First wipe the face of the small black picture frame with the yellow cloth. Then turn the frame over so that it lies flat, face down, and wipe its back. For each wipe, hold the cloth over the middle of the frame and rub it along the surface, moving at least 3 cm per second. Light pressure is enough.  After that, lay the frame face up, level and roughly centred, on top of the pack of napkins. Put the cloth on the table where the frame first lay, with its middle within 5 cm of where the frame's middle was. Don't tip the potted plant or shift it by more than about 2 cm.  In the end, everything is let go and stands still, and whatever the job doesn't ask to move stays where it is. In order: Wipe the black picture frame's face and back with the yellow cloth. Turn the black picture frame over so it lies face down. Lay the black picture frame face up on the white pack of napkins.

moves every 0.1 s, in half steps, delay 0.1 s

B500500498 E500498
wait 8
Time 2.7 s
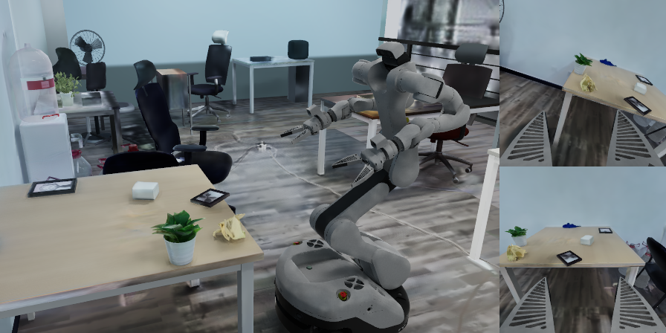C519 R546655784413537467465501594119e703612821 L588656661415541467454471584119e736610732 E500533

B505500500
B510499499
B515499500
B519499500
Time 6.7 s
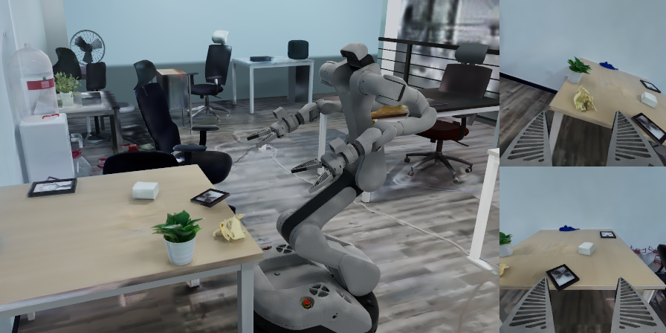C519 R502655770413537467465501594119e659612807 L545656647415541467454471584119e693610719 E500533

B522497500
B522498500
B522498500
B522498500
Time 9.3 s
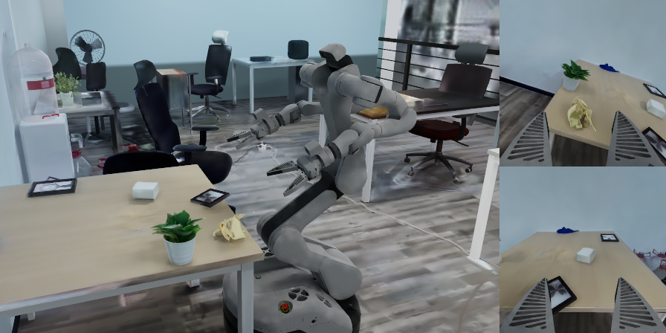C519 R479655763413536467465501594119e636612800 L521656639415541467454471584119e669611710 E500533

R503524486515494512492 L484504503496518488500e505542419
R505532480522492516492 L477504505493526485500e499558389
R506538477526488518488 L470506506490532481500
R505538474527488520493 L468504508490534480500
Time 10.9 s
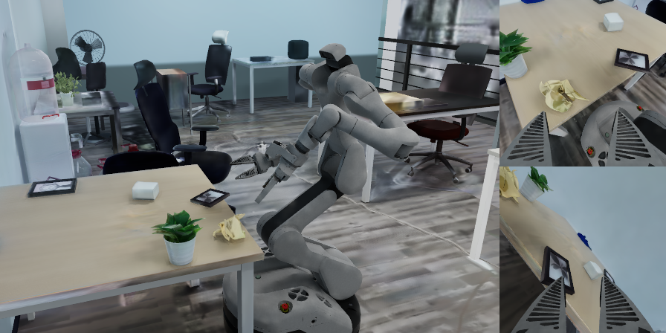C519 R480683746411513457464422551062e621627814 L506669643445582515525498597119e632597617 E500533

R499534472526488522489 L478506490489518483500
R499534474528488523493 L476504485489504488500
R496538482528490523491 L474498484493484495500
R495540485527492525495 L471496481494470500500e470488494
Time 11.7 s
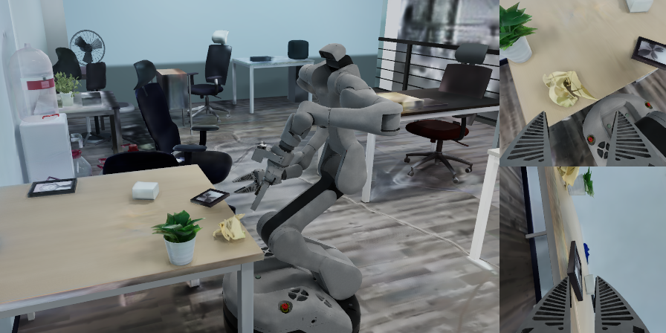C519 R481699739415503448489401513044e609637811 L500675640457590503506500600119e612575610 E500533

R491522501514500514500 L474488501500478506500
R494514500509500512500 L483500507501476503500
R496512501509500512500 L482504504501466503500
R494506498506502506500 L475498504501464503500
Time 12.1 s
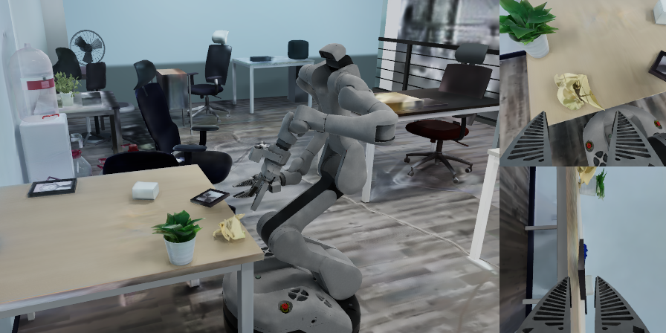C519 R481704739415500448498400503044e605641808 L498677639456590493485501599119e609581608 E500533

R494500498 L471488498499468504500
R497496497 L463468478499472510500e462424489
R498496499 L460458475495478509500e467432491
L460460475498480512500e467440491
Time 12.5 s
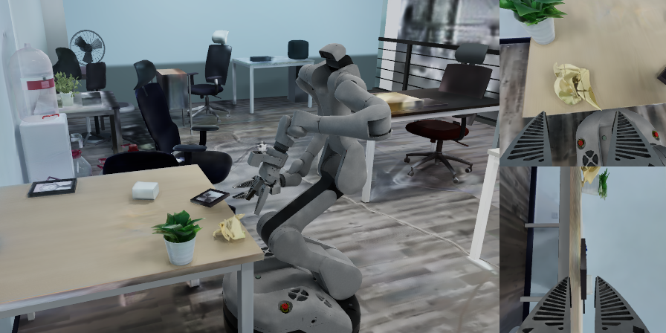C519 R480705739414499448500400501044e605641807 L499682642460591489471499596119e601576607 E500533

L459456479492480510500e460432494
L458458481492474510500e409386504
L455458482490470509500e384364516
L461460471488468509500e386366523
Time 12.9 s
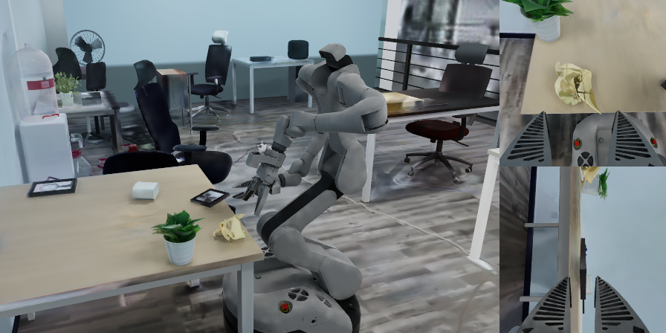C519 R480705739414499449500400501044e605641807 L497683643461591488464497593119e594569606 E500533

L469460449485468507500e396368531
L475458434483472507500e428388530
L474456436485482507500e460420522
L463456468492496510500
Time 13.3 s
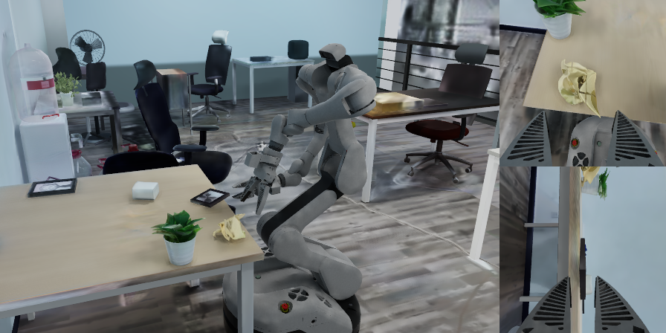C519 R480704739414499449500400501044e605641807 L495681641463590479451500587119e580557608 E500533

L489486496
hold
hold
hold
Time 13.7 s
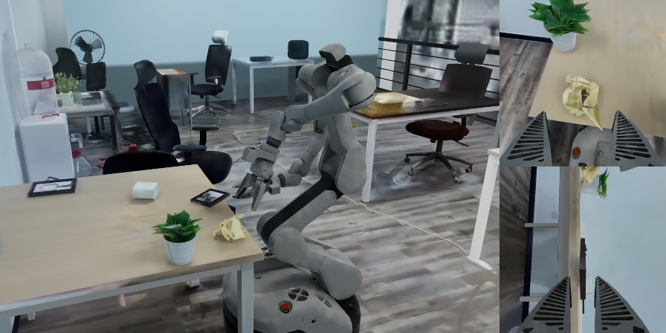C519 R480704739414499449500400501044e604642807 L492677638461589477450501587119e579553609 E500533

hold
R491500495 L494514498
R481500489 L485526495
R465500479 L477546486e448496515
R454500473 L468556482e435500522
R456498474 L464558481
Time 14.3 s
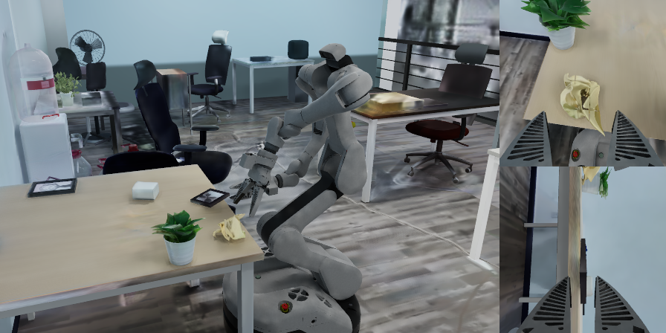C519 R476705736414499448500400501044e602643805 L489684637460589478451500587119e574553611 E500533

R461498478 L472562484
R474500484 L477564486
R484498492 L475560487e448522522
R493500495 L476550489e452518521
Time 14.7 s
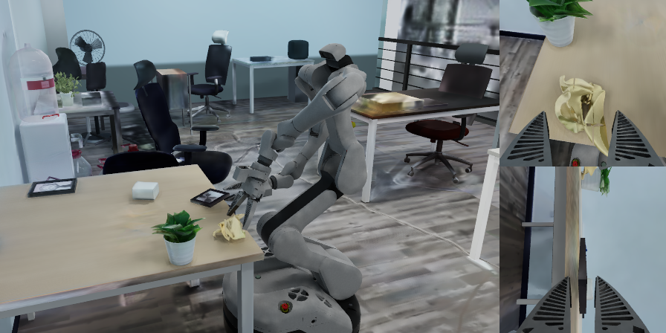C519 R469704733414499448501400501044e598646803 L483696633460589477451500587119e564557614 E500533

L482542490
L489530494
L491520497
R500502500500500500460 L494510498500498500495
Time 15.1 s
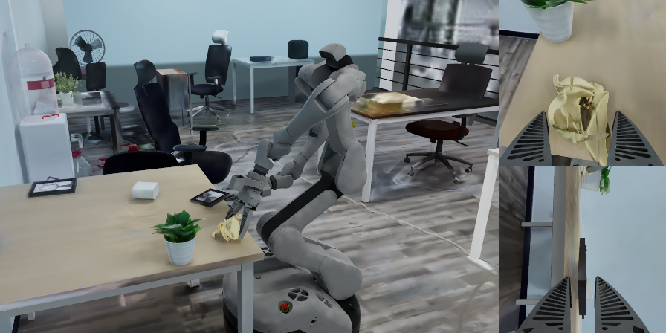C519 R469704732414499448501400501044e597646802 L480703631461589477451501587119e558560617 E500533

R500500500500500500460 L496504499500498500495
R500500500500500500476 L498500499500498500492
R500500500500500500485 L498500499500498500492
R500500500500500500485 L498500499500500500492
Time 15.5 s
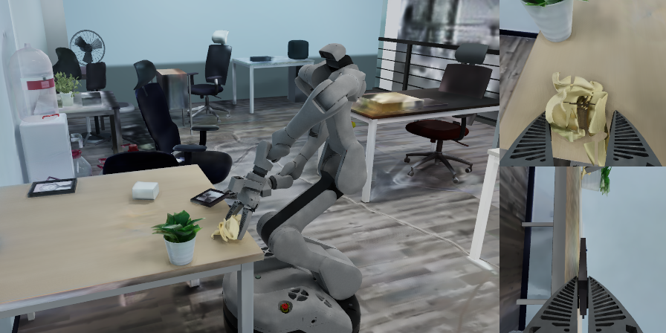C519 R469705732414499448501400501015e597646802 L480704631461589477451501587109e557561617 E500533

R500500500500500500485 L499500497499500502492
L499500497500500500492
L500500500500500500492e494496504
L502500501500500500492
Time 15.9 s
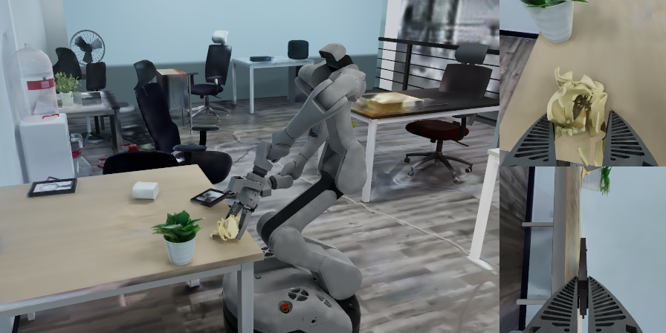C519 R469705732414499448501400501015e597646802 L480704631461589477450501587097e557561617 E500533

L499498502500500500492
L499500502500500500492
L499500502500500500492
L499500502500500500492
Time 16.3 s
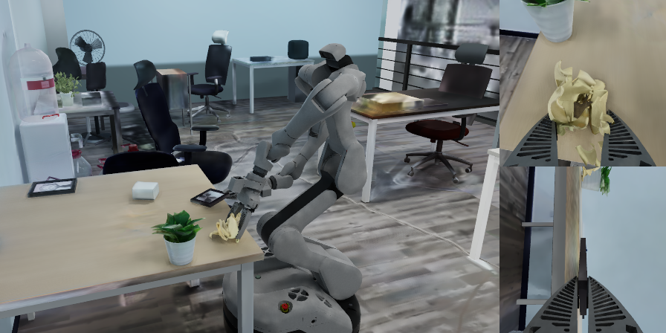C519 R469705732414499448501400501015e597646802 L480704631461589477450501587089e556560618 E500533

L500500500500500500492
L500500500500500500492
L500500500500500500492
L500500500500500500492
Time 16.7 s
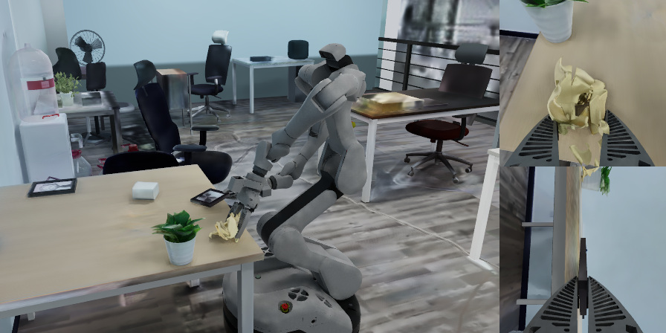C519 R469705732414499448501400501015e597646802 L479704631461589477450501587084e556560618 E500533

L503500499500500500495
L503500499500500500492
L500500500500500500495
L500500500500500500495
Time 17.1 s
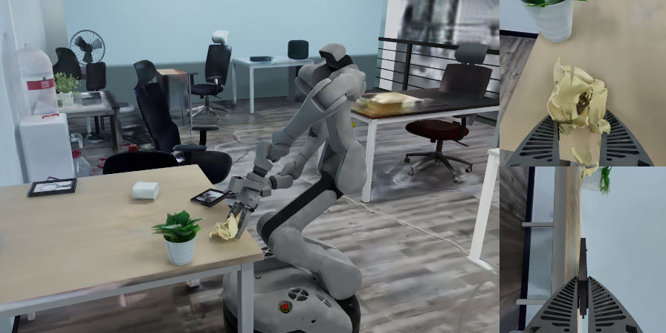C519 R469705732414499448501400501015e597646802 L480704631461589477451501587081e556560618 E500533

L504490499500500500506
L509480499
L520460497
L530444498
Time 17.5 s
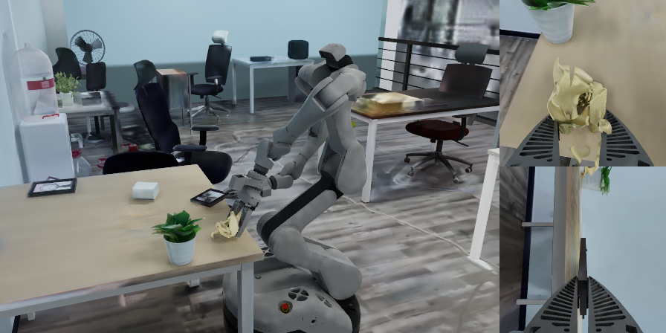C519 R469705732414499448501400501015e597646802 L481701631461589477450501587081e558558617 E500533

L521438507499504502500
L510438519499508504500e531456496
L492454540499514504500e504464508
L471466558498520506500
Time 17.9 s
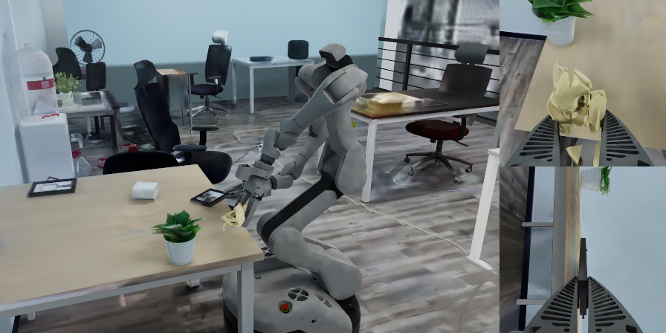C519 R469705732414499448501400501015e597646802 L486691634460589478453500588081e564551615 E500533

L474480556499520504500
L475488559501522504500
L470492566499524504500
L468494572499524504500e458490528
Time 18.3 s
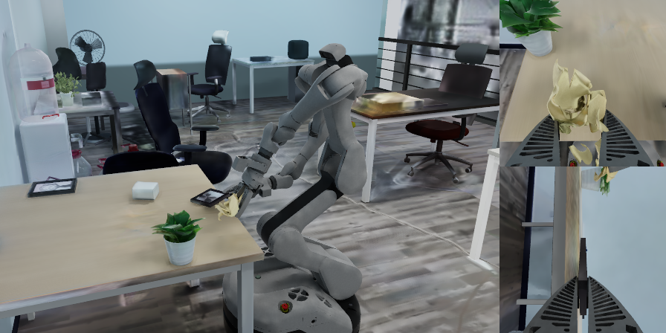C519 R469705732414499448501400501015e597646802 L480687645454587484465499594081e561548618 E500533

L483500549499516502500
L478496545499516502500
L469492559499520504500
L468494567499524504500
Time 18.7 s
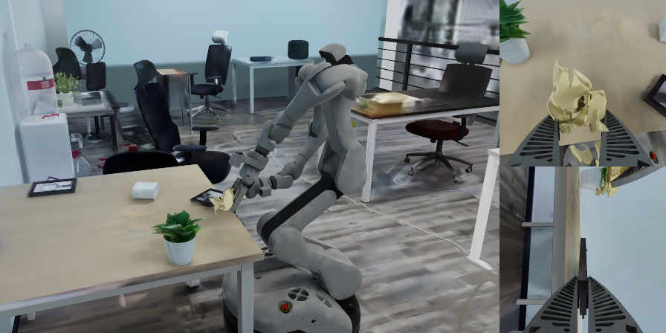C519 R469705732414499448501400501015e597646802 L475686657451587490477499597081e555547622 E500533

L480500544499516502500
L480500544499516502500
L472500560499520504500
L469500570499522504500
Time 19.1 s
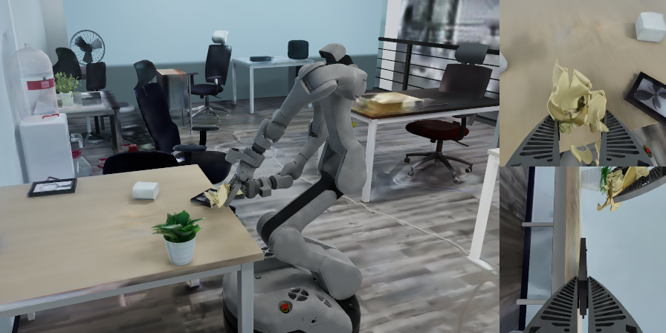C519 R469705732414499448501400501015e597646802 L470685668448586496489498599081e550547626 E500533

L483504547499516502500
L483506547497514501500
L475508559499516502500
L473510571499520504500
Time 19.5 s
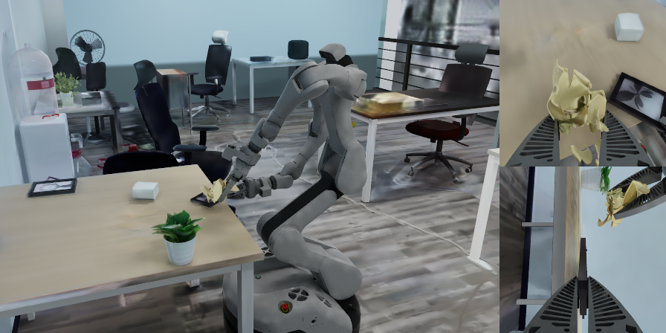C519 R469705732414499448501400501015e597646802 L465685679447584501500498600081e545548631 E500533

L486508546497514501500
L485508548499514502500
L477508560499516502500e477520522
L473510571499518502500
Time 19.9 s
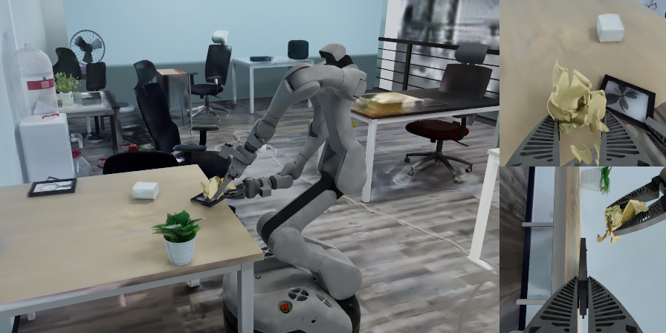C519 R469705732414499448501400501015e597646802 L460686690445583507510499599081e539550636 E500533

L485512543497512501500
L483512547499512502500
L476510562499516502500
L475510572499520504500
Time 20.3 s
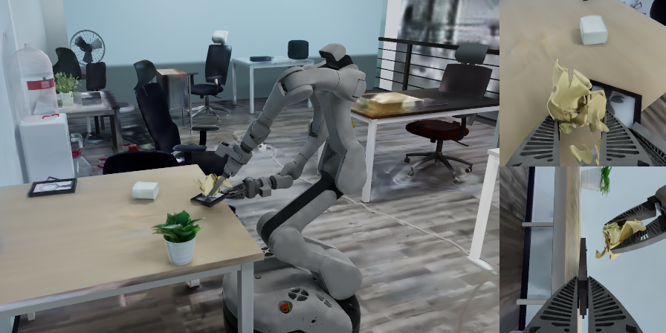C519 R469705732414499448501400501015e597646802 L456688701445583511519499598080e535553641 E500533

L485508548499514502500e485520518
L488512540499510502500e487524512
L485518537497510501500
L486518540497510501500
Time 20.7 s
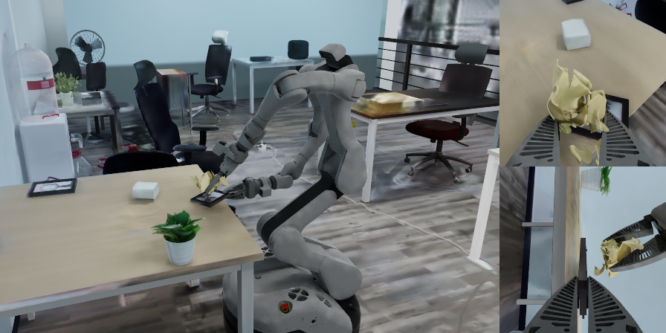C519 R469705732414499448501400501015e597646802 L452690711445582516528500596080e531556646 E500533

L490512535499508502500
L493514525
L494516517
L495514515
